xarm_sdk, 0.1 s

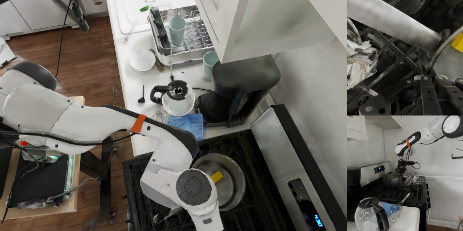R 642 -360 162, 19 -4 -98, 56 83 7, 4. Camera 536 -408 958, 4 44 -90, 99 -10 0
arm.set_servo_cartesian([642.4, -359.8, 161.9, 175.8, 10.1, 145.1])
arm.set_gripper_position(38)

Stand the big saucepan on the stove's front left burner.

arm.set_servo_cartesian([594.4, -365.5, 166.5, 175.7, 9.9, 145.1])
arm.set_gripper_position(4)
